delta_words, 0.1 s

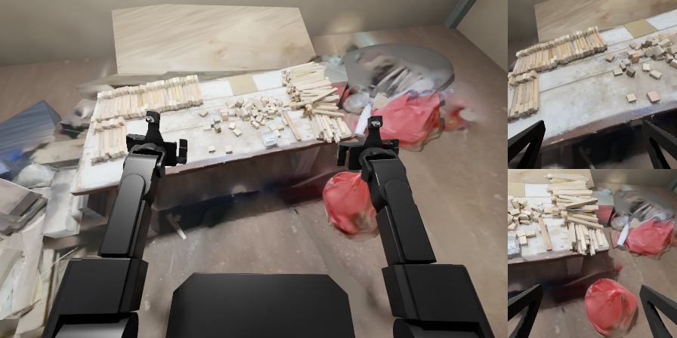R 305 518 384, 12 54 84, 99 -16 -3, 100. L -253 516 393, -10 54 84, 98 17 1, 99. Base. Camera 756, 1 86 51, 100 -1 0

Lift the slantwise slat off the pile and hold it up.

R right 0 tipaway 0 close 1 L tipaway 0 open 1 B510502494
